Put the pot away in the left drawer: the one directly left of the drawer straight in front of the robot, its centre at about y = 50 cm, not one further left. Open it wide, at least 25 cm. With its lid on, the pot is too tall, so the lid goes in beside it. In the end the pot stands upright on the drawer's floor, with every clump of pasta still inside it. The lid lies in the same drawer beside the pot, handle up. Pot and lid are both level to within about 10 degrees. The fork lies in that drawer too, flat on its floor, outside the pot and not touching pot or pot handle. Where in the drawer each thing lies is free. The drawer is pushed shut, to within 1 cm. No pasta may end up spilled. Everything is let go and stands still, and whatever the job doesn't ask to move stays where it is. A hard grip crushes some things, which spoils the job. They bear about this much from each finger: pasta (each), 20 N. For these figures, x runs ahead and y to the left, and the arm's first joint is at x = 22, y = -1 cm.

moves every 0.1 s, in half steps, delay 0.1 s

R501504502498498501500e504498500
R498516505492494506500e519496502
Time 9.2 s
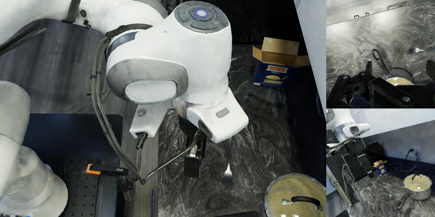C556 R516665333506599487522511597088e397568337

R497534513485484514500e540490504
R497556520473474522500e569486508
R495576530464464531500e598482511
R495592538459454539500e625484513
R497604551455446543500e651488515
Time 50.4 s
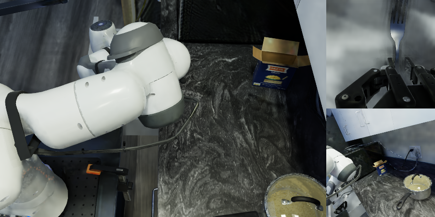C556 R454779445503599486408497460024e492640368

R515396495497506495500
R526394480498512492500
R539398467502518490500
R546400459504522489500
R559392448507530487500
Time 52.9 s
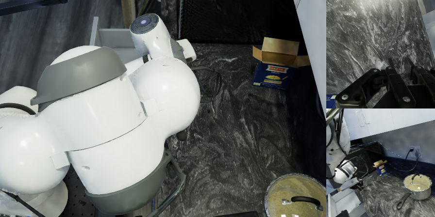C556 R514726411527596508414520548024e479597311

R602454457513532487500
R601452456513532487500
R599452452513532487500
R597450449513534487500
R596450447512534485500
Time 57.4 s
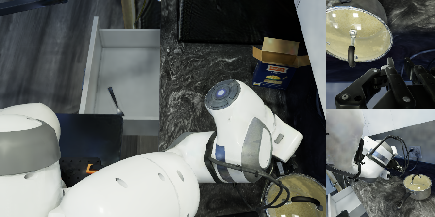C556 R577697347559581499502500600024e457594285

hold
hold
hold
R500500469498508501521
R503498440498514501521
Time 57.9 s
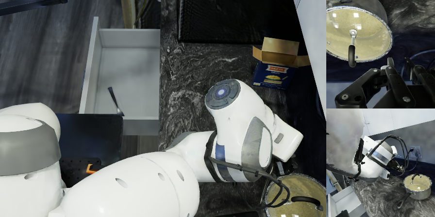C556 R577697346558581498502501600027e457594284

R505494421499518498518
R513498410499520498508
R517502413499522498500
R516504438499516498500
R520512452499512498500
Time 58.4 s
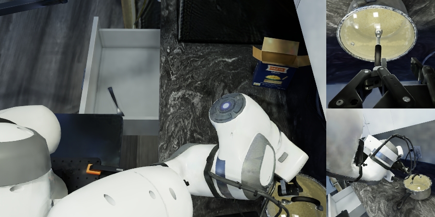C556 R579698332558581491513502599045e454594282

R523518461499510498500
R527522464499510498500
R522520478499506498500
R523522488
R523524493
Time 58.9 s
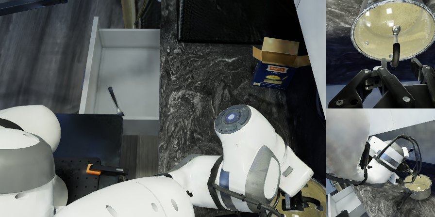C556 R581700326558580488517503598045e455595281

R524524495
R522524495502504499500
R522522495
R521522496
R521522496
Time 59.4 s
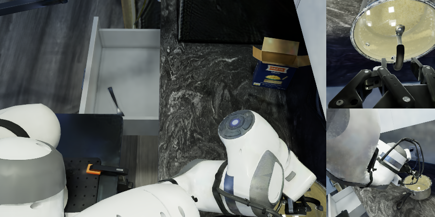C556 R583703324559580487518502598045e457598280

R517518498
R513514500
R511510499
R509508500
R507506501
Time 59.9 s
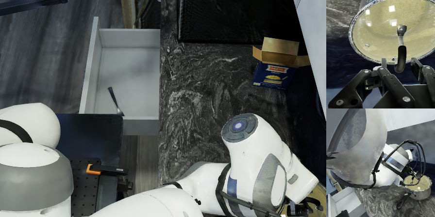C556 R585705324558580487519502598045e459600280

R505504502
hold
hold
hold
hold
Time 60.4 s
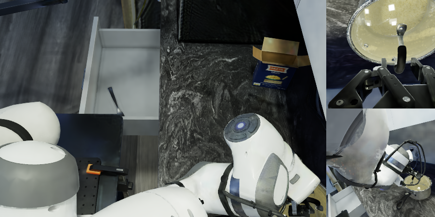C556 R586705324558580487519502598045e460600280

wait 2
R498498501500500500460
R498498501500500500460
R498498501500500500460
R498498501500500500468
R498498501500500500478
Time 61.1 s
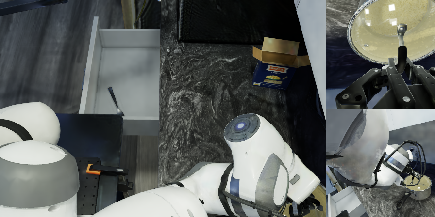C556 R586705324558580487519502598013e460600280

R497500499500500500487
R497500499500500500487
R497500499500500500487
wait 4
R496474504
R495450507
R488430520
R481414530
R473416545
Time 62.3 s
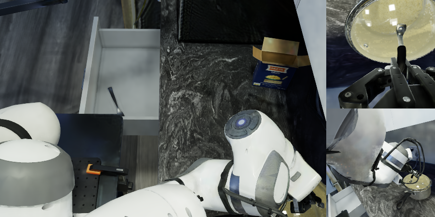C556 R585700327559580488521499598013e458598281

R467426555495496503490
R461442565493494504490
R459454570493496504490
R458468573492496502490
R458476573492500502490
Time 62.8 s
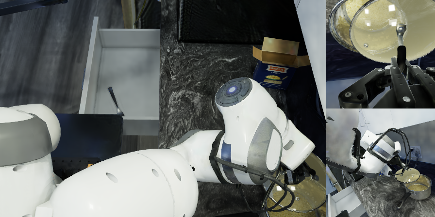C556 R580691341559580491516499599013e456591287

R457486574492502502490
R457490575492502502490
R457496575493502499490
R457498575493504499490
R457500574493504499490
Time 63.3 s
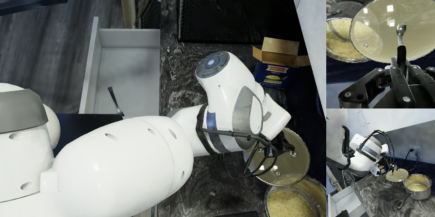C556 R570693357558581492515499599013e457587292

R458502573492504497490
R460502572494504496490
R462504571493504495490e516490537
R462504571493502495490e520492535
R463506573493502495490
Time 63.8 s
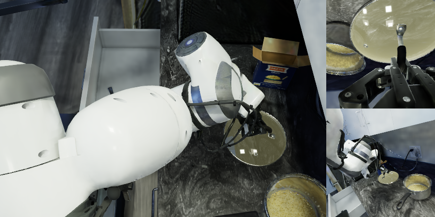C556 R560698371557582491516500599013e460586298

R461508574495502494490
R461508574495502494490
R458510573495500494490
R455510570496498496490
R454512568496498496490
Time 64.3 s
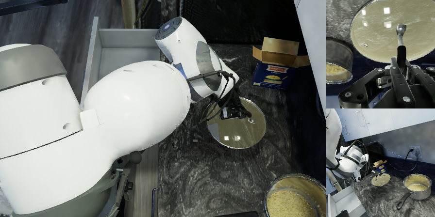C556 R550703386557582491515501599013e465586304

R450512566496496496490
R449512564496496496490
R444510562497494495490
R444510562497494495490
R440510559497492495490
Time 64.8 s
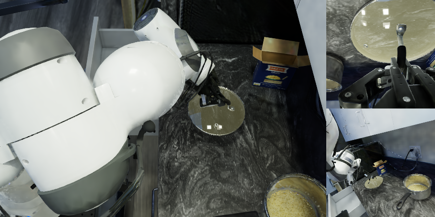C556 R537707398557582493512501599013e468586311

R440508559496492496490
R437508561496490496490
R434508560497490495490
R434508560497490495490e523510531
R433508558497488495490e523512531
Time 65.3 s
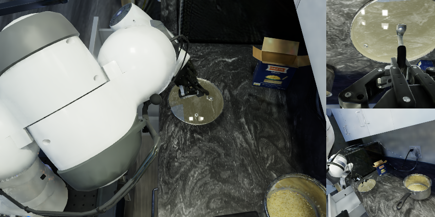C556 R523711408558581496506501600013e471586317

R431506559498488496490
R430506560498488496490
R428506561498488496490
R426506562498486496490
R425506560498486496490
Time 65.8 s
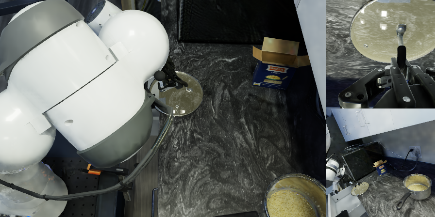C556 R508714418558581500498502600013e473587325

R424506559498486496490
R425508556498486496490
R423508557498486496490
R423508557500486496490
R422508555501486497490
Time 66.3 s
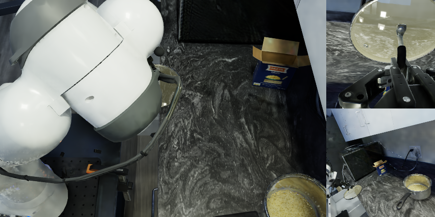C556 R493717427558581505489502599013e475588333

R430508551499486498490
R447504541499490498490
R457502535498490496490
R464502531498492496490
R468500530498492496490e519524524
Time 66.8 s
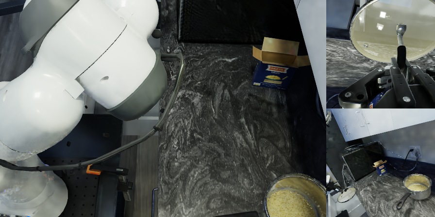C556 R481719433558581510481501598013e476590340

R472500528498494496490e520524521
R477498525
R480498523499496498490
R485498523
R488496524
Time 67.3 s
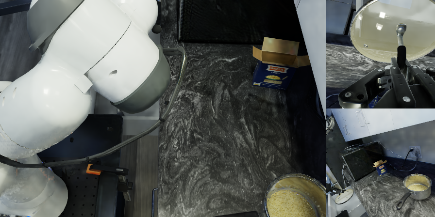C556 R476720435558581511479502598013e478591344

R488496524499496498490
R489494523
R493494522
R498492519
R502492517
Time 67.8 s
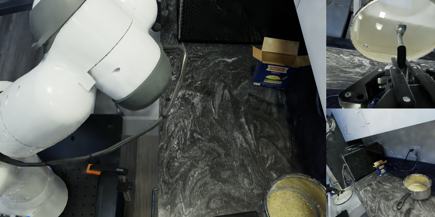C556 R473720436557581512477502597013e478592345

R504492516
R504492516
R504492516
R502494517
R500496513
R499498507
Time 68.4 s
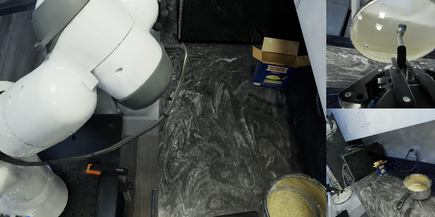C556 R474720438558580512478502598013e479593346

hold
hold
hold
hold
hold
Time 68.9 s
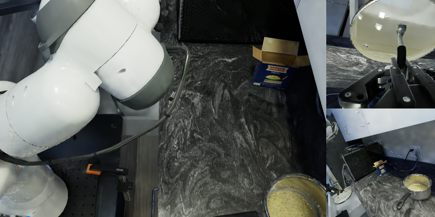C556 R474720439558580512477502597013e479594346

hold
hold
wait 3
R495526503
R487556509
R479576513
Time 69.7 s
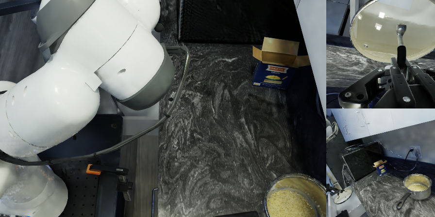C556 R474721438559580512476503597013e480595348

R475594517
R475600522
R486606521
R494608519503504501490
R510604515
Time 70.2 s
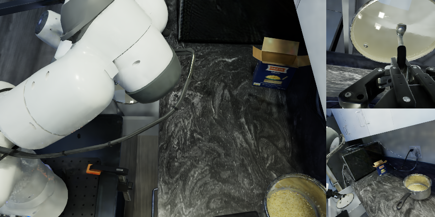C556 R473737441559580512475504597013e484605357

R522596512
R538588505
R551580503
R554580500
R547578501
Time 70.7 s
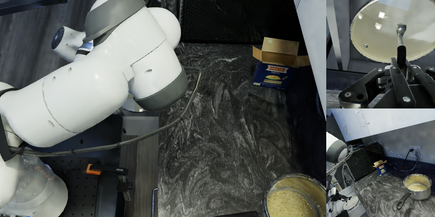C556 R482752441560579511476504597013e489616361

R529564503
R513560504503498505490
R503554505503498505490
R498552505501496506490e509538509
R496548504e507536510
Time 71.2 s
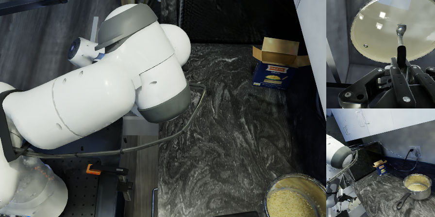C556 R490761441560579511478503597013e492623361

R493540504
R488536504
R486534503
R486534503
R485534501
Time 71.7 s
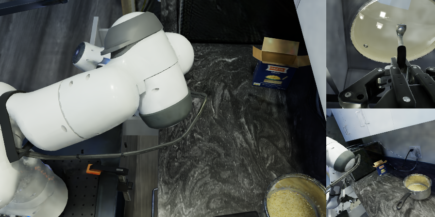C556 R491765441560579511478503597013e493628361

R483534502
R483530502
R481524503
R481518503
R483514502
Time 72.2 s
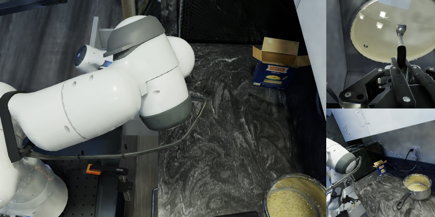C556 R491768441560579511478503597013e493630361

R482512500
R485510501
R491506500
R496502500
hold
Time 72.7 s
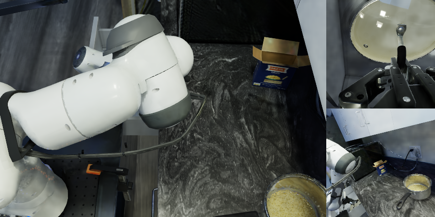C556 R489770441558581512475503597013e493630362

hold
hold
hold
hold
hold
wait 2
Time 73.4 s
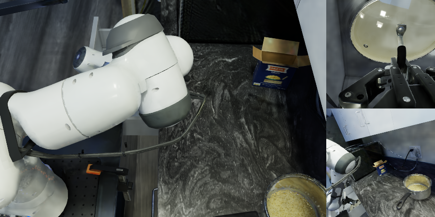C556 R489770441558581512476502597013e493630363

hold
R502496499499500498521
R502496499499500498521
R501498497499500498520
R498500496500500500512
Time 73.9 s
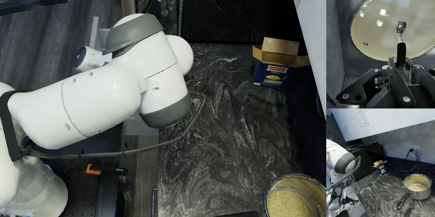C556 R490769442559580513476502597031e493630363

R494504496
R493504495
R496504496
R496504497
R499504498
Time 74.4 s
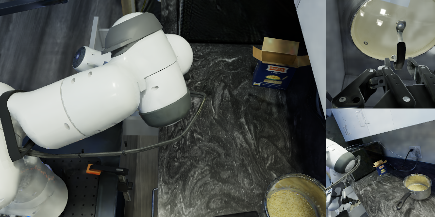C556 R489769441558580513476502597034e492629363

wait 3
R485482496
R470460493
R455436491
R451416487
R466398495
R480390501497504495500
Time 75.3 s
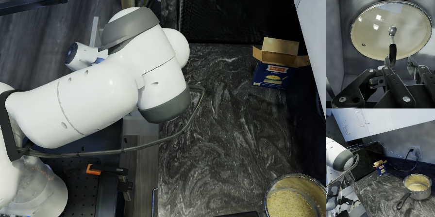C556 R481762442557581514475501597034e491624362

R504376521496502493500
R517366534495502494500
R531370536493500495500
R540380531493498495500e486440463
R558400509491496496500e493450450
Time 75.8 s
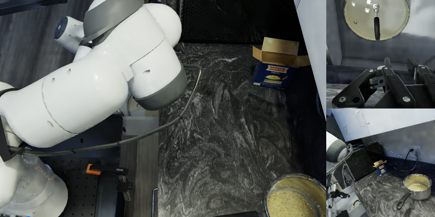C556 R482741450559580515476500597034e488612359

R572418491491496496500
R582438467489496496500
R586452452490496498500
R582460445491496500500
R580466441492494502500
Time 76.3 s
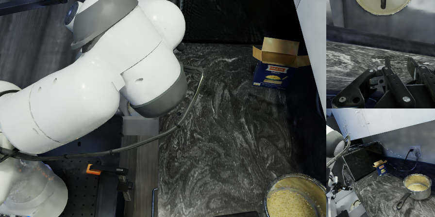C556 R496731446561578512476503597034e487605350

R579468440491494500500
R579472440493492499500
R578474438495492498500
R578478436495490498500
R578480433494490496500
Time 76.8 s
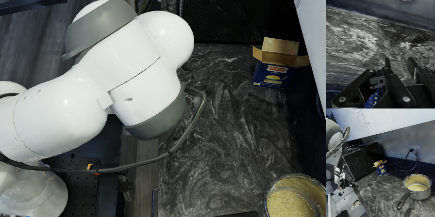C556 R510728435560579510475506597034e486601338

R577480432494492496500
R577480430494492496500
R574478429494492496500e479478437
R571476428494490496500e476476436
R569474425494490496500
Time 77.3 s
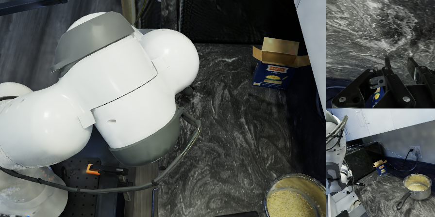C556 R523727422561579510474509596034e483597327

R568472423494492496500
R568470421494492496500
R565468420494492496500
R565468420494492496500
R564466418493492495500
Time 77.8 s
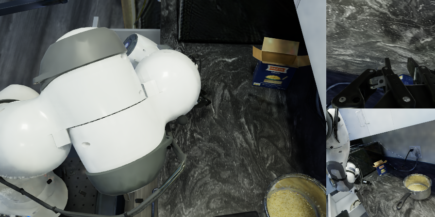C556 R534725408561579509472511595034e479594317

R563464417493492495500
R561464417493492495500
R560462416493492495500
R560460416493492495500
R563460417493492495500e460478462
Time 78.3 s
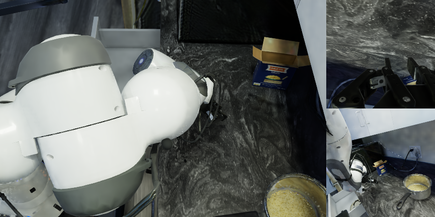C556 R543721393562578509470513595034e473590310

R565458416493492495500e461482464
R566456417494492496500
R567456419496492496500
R566454417495492494500
R565454416495492494500
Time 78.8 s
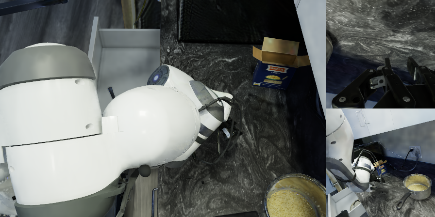C556 R552717377562578508469515594034e467587304

R565454416493492495500
R564452414493492495500
R563452417493492495500
R559454421495492494500
R549460437495492494500
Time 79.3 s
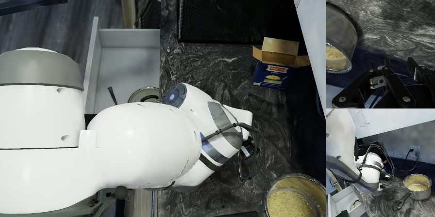C556 R561712362562578508467517593034e462586301

R543464447496494496500
R538468456496494496500
R536468460496494496500
R535470462496494496500
R532472466496496496500
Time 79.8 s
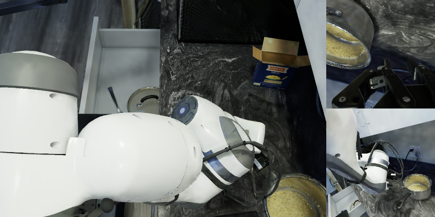C556 R565709354563577508465518592034e461585300

R529474469496496496500
R527474473496496496500
R525474474496496497500
R524474472496496497500
R523476475496496497500
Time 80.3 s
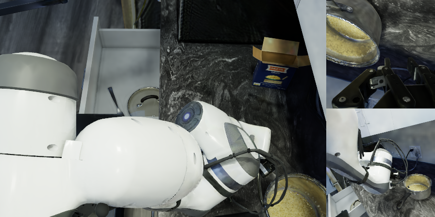C556 R567708351563577508465519592034e460585299

R520478478
R519480484
R516480487
R517480489
R517480489
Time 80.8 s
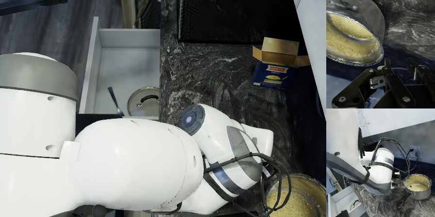C556 R568707350563577508464520591034e460585299

R515484490
R510488493
R503494496
hold
hold
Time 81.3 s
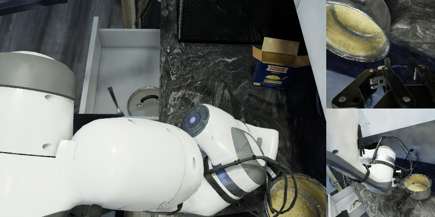C556 R570705348564576508464521591034e459585299

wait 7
R498504501
R501522484497492504506
R503540467496480506506
R513558464497478508500
R526566471499480507500
R538568490500482504500
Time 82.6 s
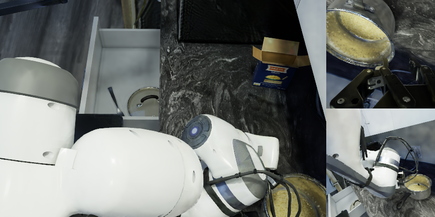C556 R569709342561579510456523587040e460587297

R537558506502486504500
R537552515504488503500
R532544515503492501500
R530538514503494501500
R526536512
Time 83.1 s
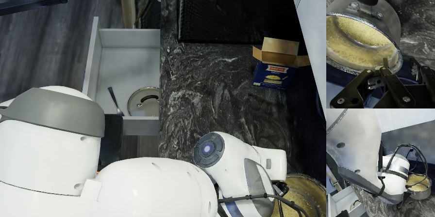C556 R573715342559579514452522585040e466593293

R524536508
R524538508
R524538508
R522536507
R517532507
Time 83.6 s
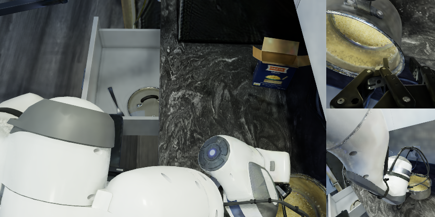C556 R575718342559579515451521585040e468596292

R513528504
R513526503
R513524503
R511524504
R509520504
